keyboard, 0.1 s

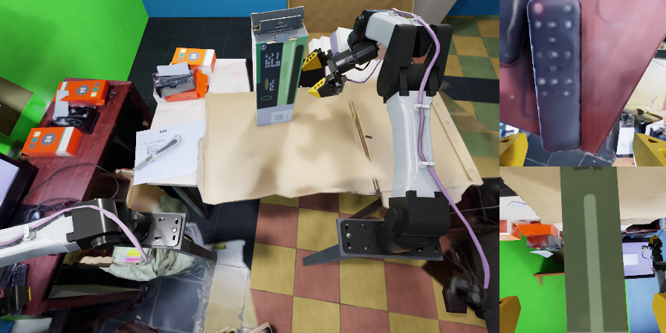R 166 564 559, -86 49 -10, 9 -3 -100, 93. L -688 725 -61, -3 99 17, 95 -2 30, 72. Camera 737, -3 91 42, 100 4 0

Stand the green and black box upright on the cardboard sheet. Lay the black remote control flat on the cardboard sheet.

R> a9 f1 s3 q1 L> a5 f2 w2 x1
